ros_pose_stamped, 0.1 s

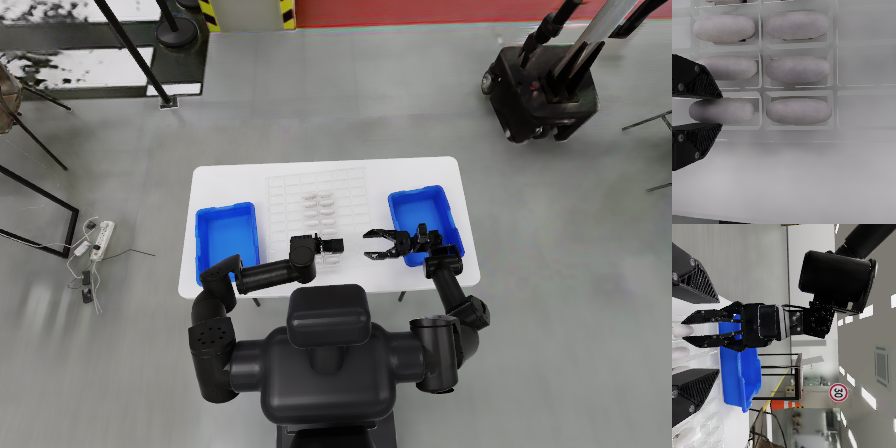R 375 -140 180, 2 100 0, 100 -2 -2, 59. L 362 62 47, 3 0 -100, -100 -3 -3, 22. Camera 6 -22 1328, 37 -2 -93, -5 -100 0
right_pose: {position: {x: 0.3752, y: -0.1399, z: 0.1795}, orientation: {x: -0.510, y: -0.490, z: -0.498, w: 0.502}}
right_gripper: {position: 0.0593}
left_pose: {position: {x: 0.3615, y: 0.0622, z: 0.0473}, orientation: {x: -0.717, y: 0.697, z: -0.011, w: 0.008}}
left_gripper: {position: 0.0221}

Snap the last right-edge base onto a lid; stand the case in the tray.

right_pose: {position: {x: 0.3753, y: -0.1401, z: 0.1795}, orientation: {x: -0.511, y: -0.490, z: -0.498, w: 0.501}}
right_gripper: {position: 0.0598}
left_pose: {position: {x: 0.3613, y: 0.0615, z: 0.0394}, orientation: {x: -0.718, y: 0.696, z: -0.010, w: 0.007}}
left_gripper: {position: 0.0000}
